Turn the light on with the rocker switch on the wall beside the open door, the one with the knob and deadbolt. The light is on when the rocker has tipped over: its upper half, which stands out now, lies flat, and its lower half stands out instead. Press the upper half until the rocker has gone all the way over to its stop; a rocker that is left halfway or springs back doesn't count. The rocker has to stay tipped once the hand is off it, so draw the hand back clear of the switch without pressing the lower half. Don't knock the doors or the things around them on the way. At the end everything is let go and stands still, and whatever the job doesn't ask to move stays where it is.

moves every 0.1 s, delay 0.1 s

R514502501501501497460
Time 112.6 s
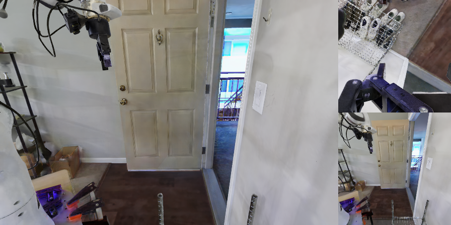C520 R442518412513598483456521587088e374458320

R529504502503502494460
R543506502504503491460
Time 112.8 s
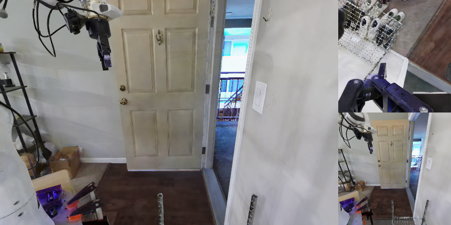C520 R444518413515598484457521588075e374458320

R552508501504504490460
R554510499504505489460
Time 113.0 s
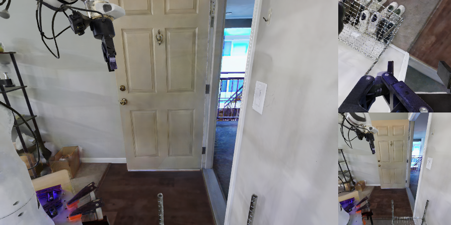C520 R451518414519597486459521589056e375458321

R542508499503504491460
R541508499503504491460
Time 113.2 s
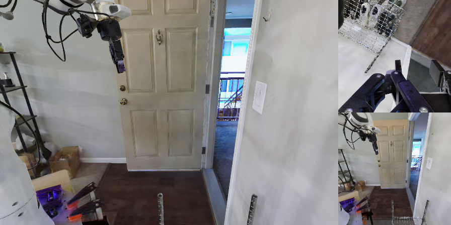C520 R459520414523597487462521590036e376458323

R543508499504504490464
R548508499504504489474
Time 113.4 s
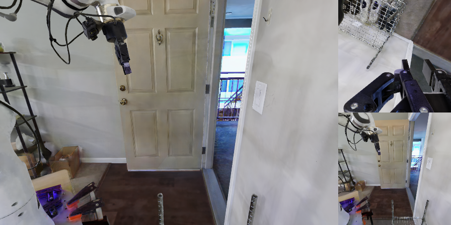C520 R464520414527596489464521591016e376457324

R539507498503504491484
R540508498503504491493
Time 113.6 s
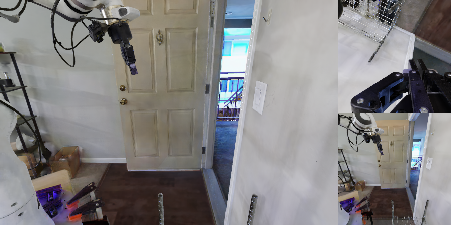C520 R471521414531595490466521592000e377457325

R543508499504504490500
R548508499504505489500
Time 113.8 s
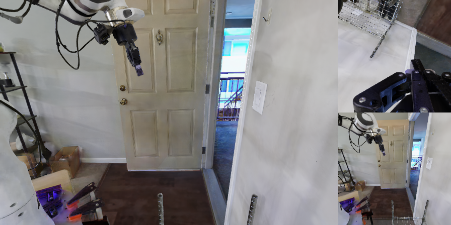C520 R476522415534594491468520593000e378457326

R539508498503504491500
R540508499504504491500
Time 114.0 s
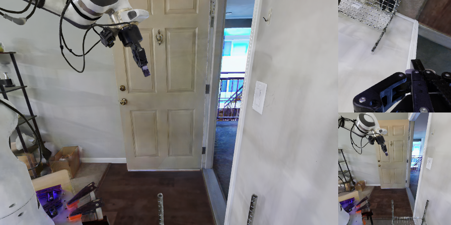C520 R483523415538592492471520594000e380456327

R543508500504504490500
R548508499504504488500
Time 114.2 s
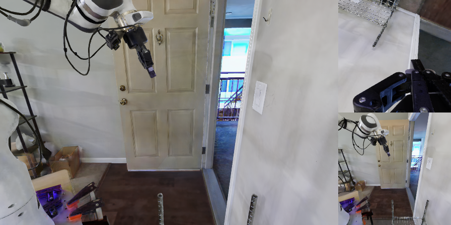C520 R488524415542591494473519594000e382456329

R539508498503504491500
R539509499504504491500
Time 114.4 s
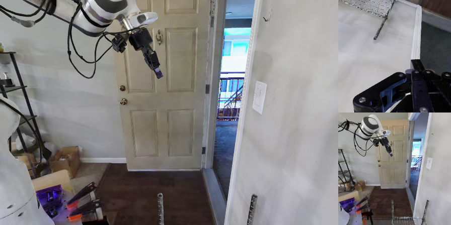C520 R495525415546588494476519595000e383455330

R541508500504504490500
R547508500504504489500
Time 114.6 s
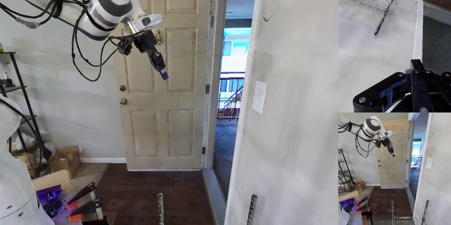C520 R501526415550587495478518596000e386455332

R537508500503504491500
R538509501503504491500
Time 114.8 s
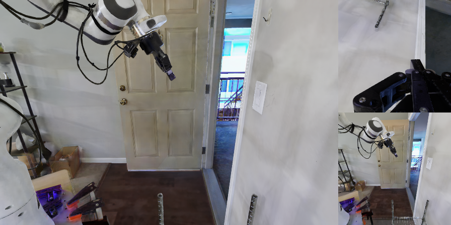C520 R507527415554584496481517597000e388455333

R540508502504504490500
R546508503505504489500
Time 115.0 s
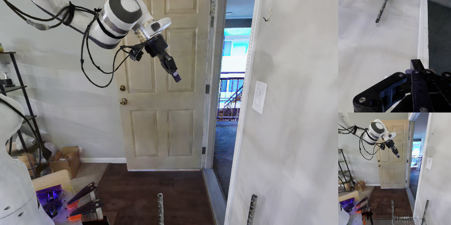C520 R513528415557582496483516597000e391455335

R538507502504503492500
R540507503504503492500
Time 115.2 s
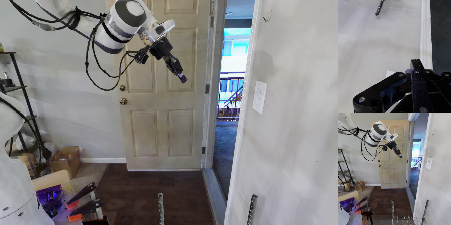C520 R519530415561579497485515598000e394454337

R543506504504503491500
R548506505505504489500
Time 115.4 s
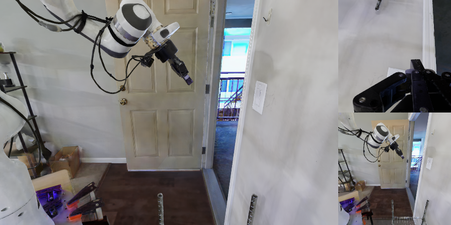C520 R524530415564577497487514598000e398454338

R539506505504503492500
R540507506505503492500
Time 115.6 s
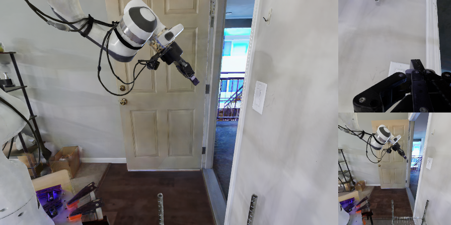C520 R531532414568574497490513599000e402455339

R543507506505503491500
R548507506505503490500
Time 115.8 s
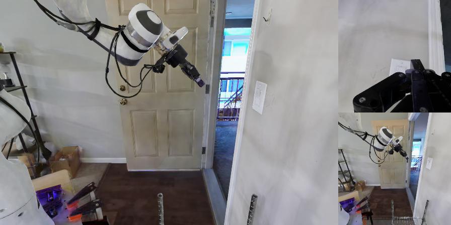C520 R536533415571571497492512599000e407455340

R539507506505503492500
R541508506505503492500
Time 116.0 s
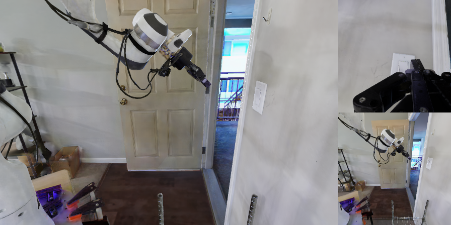C520 R542534414574567497494511599000e412456341

R543507507506503491500
R548508506506503490500
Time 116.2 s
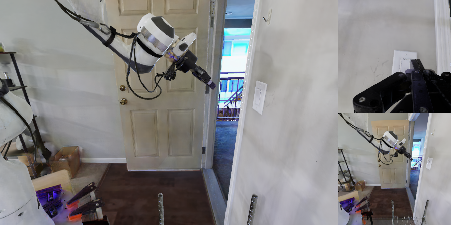C520 R548535415577564497496509599000e417457341

R540507506505502493500
R539508505505502493500
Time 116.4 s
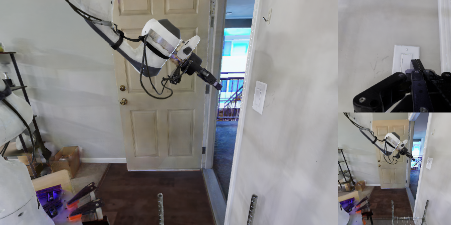C520 R554537415579561497498508600000e423458342

R537507504505502493500
R534506503505502493500
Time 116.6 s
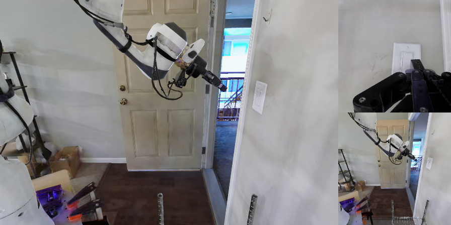C520 R559538416581558497499506600000e427460342

R529505502504502494500
R524504502503502495500
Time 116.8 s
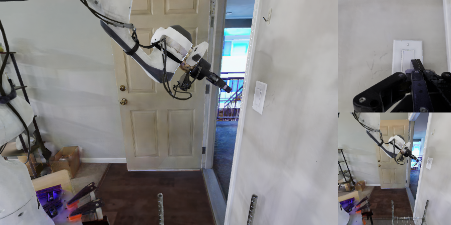C520 R563539416583556498500504600000e431461342

R521502502502501495500
R517501501502501496500
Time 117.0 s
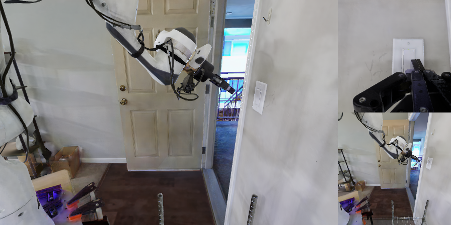C520 R566540416584555498501502600000e434462342

R515501501501502496500
R513501501501502496500
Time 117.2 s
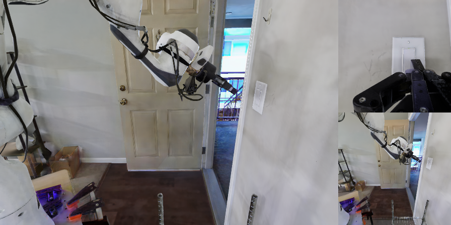C520 R568540416584554498501501600000e435463343

R510500501501501497500
R510500499501502497500
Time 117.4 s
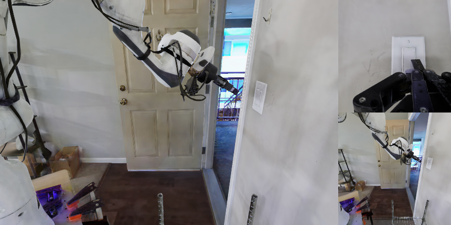C520 R569541416585553499501501600000e437464343

R511500498500502496500
R510500498500502496500
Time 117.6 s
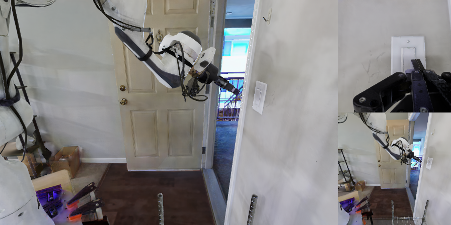C520 R570541416585553499502500600000e438464343

R508500499500501497500
R505499499
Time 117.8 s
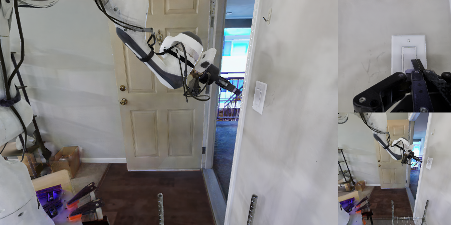C520 R571542416586552499502500600000e438465343

R504498499
R503497499
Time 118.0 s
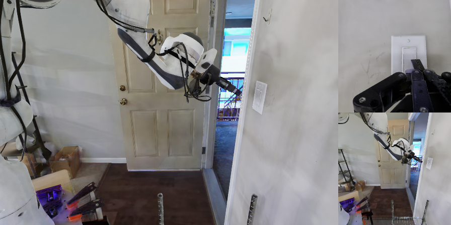C520 R572542416586552499502500600000e439465343

R502497499
R501498498
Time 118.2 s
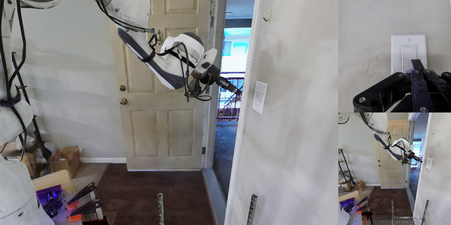C520 R572541416586551499502500600000e439465343

R501499498
hold
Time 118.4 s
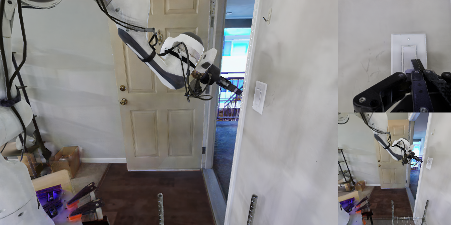C520 R572541416586551498502500600000e439465343

hold
hold
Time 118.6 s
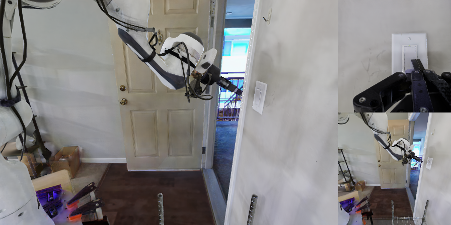C520 R572541416586550498502500600000e439465343

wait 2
R502501500
R505502501
R506503501
R508504502
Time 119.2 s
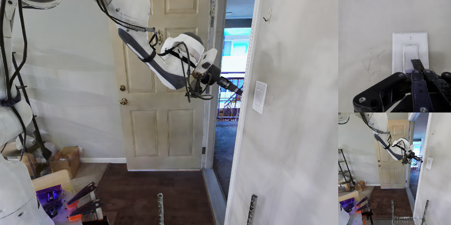C520 R573541416587550498503500600000e439465343

R510505503
R510505503
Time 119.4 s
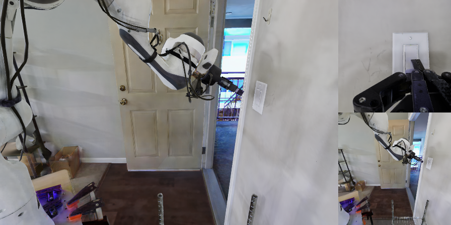C520 R574541416587550498503500600000e440466344

R510505503
R511505503
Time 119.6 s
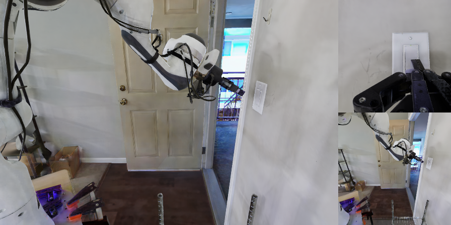C520 R575542416587550498503500600000e441466344

R510504503
R510504503
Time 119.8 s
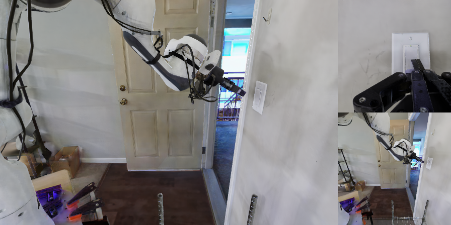C520 R576542416587550498503500600000e442467344

R511504503
R510504502
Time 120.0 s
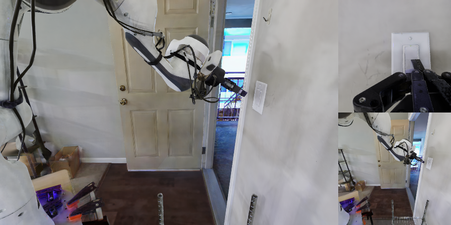C520 R577543416587550498503499600000e443468344

R511504502
R511504502
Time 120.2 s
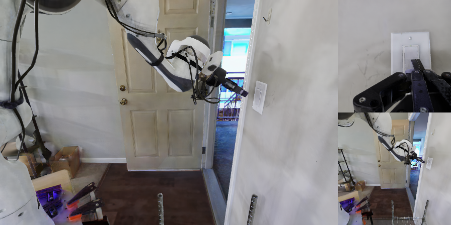C520 R579543416587550498503499600000e444468344

R510503502
R511503503
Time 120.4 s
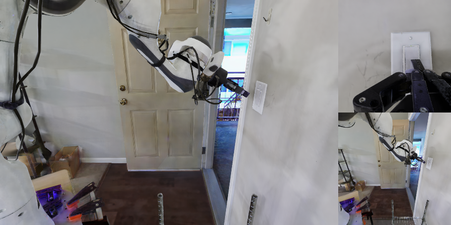C520 R580543416587550498504498600000e445469344

R511503503
R511503502
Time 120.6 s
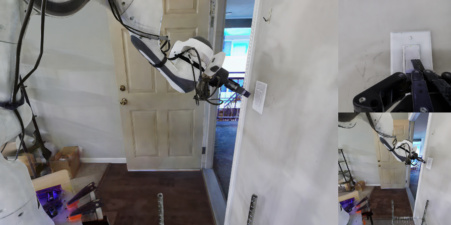C520 R581544416587550498504498600000e446470344

R511502502
R512502501
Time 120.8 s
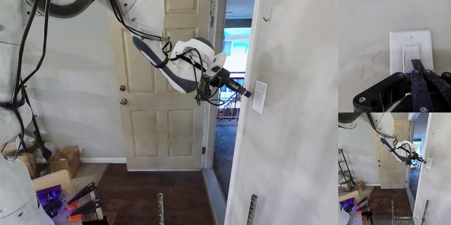C520 R582544417587550498504498600000e447471345

R511502501
R511502501
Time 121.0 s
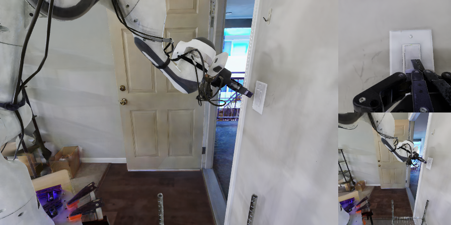C520 R584544416587550497504498600000e448471345

R511502501
R510502502
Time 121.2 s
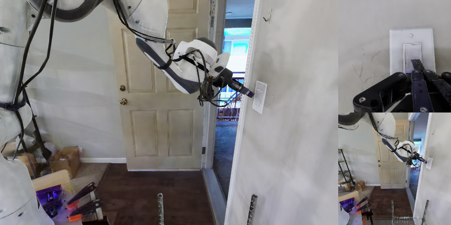C520 R585544416587549497504498600000e449472345

R510502502
R510502501
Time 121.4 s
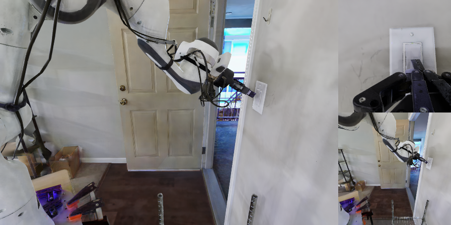C520 R586544416587549497504498600000e450473345

R510502501
R510502501
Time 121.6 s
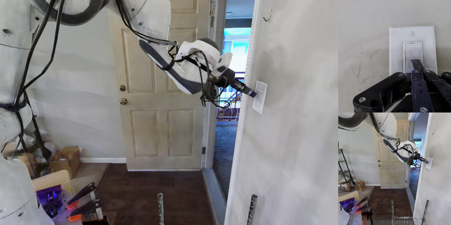C520 R588544416587549497504499600000e450473345

R510503501
R510503501
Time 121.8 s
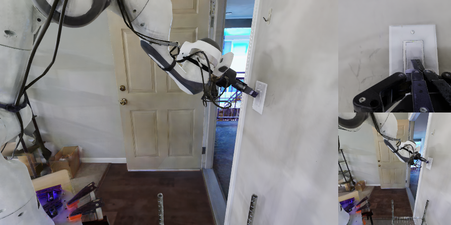C520 R589544416587549497504499600000e451474345

R510503501
R510502501
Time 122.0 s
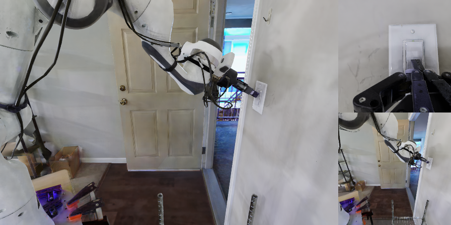C520 R589544417587549497504499600000e452474345

R512502500
R514502499
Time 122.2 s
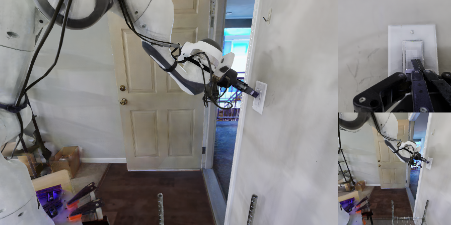C520 R589544417587549497503499600000e452474345

R500500500500500500500
hold
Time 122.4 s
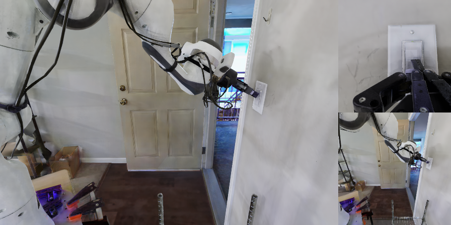C520 R589544417587549498503499600000e452474345

hold
hold
